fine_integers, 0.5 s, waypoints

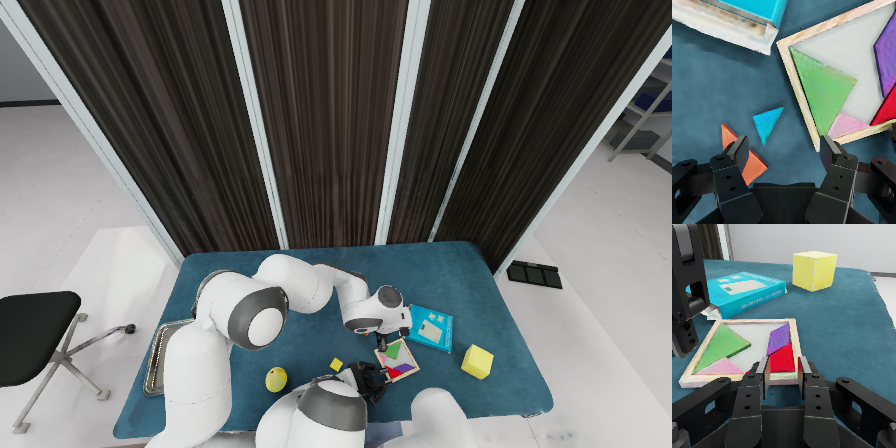R 242 -180 25, 30 -89 -35, -95 -32 0, 26. L 370 -171 46, 6 -2 -100, -100 -1 -6, 63. Camera -47 -15 1090, 69 -1 -72, -2 -100 -1
24247,-17983,2474,17481,-12494,12099,2603,37024,-17139,4639,-22094,21892,-831,6278

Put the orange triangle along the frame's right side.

24012,-16519,-114,18132,-12827,11586,2592,41553,-12608,3680,-22204,22278,-33,6268
